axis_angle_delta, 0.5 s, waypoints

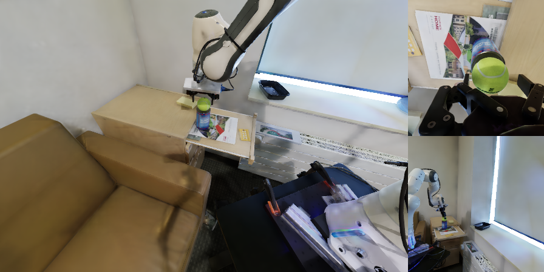R 626 201 113, 20 -10 -97, 49 87 1, 89. Camera 62 420 482, 66 -28 -70, -33 -94 6

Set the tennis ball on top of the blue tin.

position: -2.4 0.7 8.7; rotation: 0.06 0.99 -0.12 1.2; gripper: 9.0
